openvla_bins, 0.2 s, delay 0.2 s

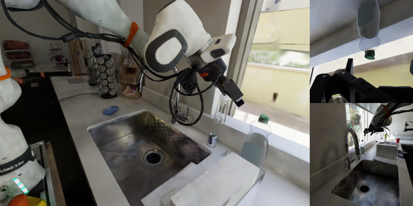R 261 -12 474, 66 67 33, -3 -42 91, 89. Camera 475, 0 -91 -41

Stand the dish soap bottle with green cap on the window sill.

129 128 128 128 128 129 255
